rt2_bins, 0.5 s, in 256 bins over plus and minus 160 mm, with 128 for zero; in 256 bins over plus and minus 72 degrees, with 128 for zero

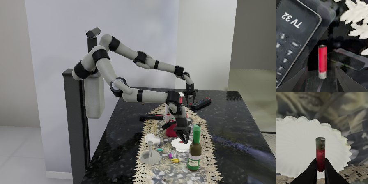R 546 -393 41, 23 -10 -97, 38 92 -1, 9. L 613 213 15, 8 -18 -98, -99 9 -9, 36. Camera 438 -1755 800, -9 93 -34, 100 10 0

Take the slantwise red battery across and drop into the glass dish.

0 128 128 127 128 129 128 186 128 128 128 128 128 128 237
